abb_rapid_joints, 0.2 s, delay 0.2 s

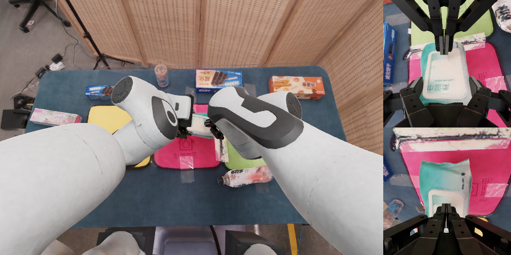R joints 29 1 -8 -144 65 152 7, 463 -31 153, 16 51 -84, -98 1 -18, 1. L joints -31 1 10 -145 -57 153 77, 461 37 152, 14 -46 -88, -99 1 -17, 70. Camera 193 17 838, 34 2 -94, 8 -100 1
T_ROB_R: MoveAbsJ [29.4,1.3,-8.0,-144.2,64.8,152.2,6.9], vmax, fine, tool0;
T_ROB_R: g_MoveTo 1.4;
T_ROB_L: MoveAbsJ [-31.3,1.1,10.0,-144.5,-57.2,153.1,76.7], vmax, fine, tool0;
T_ROB_L: g_MoveTo 70.0;

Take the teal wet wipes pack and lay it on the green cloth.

T_ROB_R: MoveAbsJ [28.9,1.5,-7.6,-144.2,64.5,151.9,7.1], vmax, fine, tool0;
T_ROB_R: g_MoveTo 0.0;
T_ROB_L: MoveAbsJ [-31.3,0.9,10.0,-144.5,-57.2,153.4,76.7], vmax, fine, tool0;
T_ROB_L: g_MoveTo 32.6;
